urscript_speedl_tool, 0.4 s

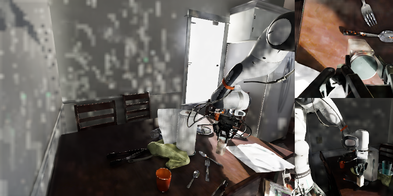R 466 451 796, -4 100 -4, -66 0 75, 44. Camera 604, 0 23 97, 100 -1 0

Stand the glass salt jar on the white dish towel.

speedl(in_tool([-0.134, -0.055, 0.002, 0.01, -0.02, -0.07]), a=5)
rq_move(243)
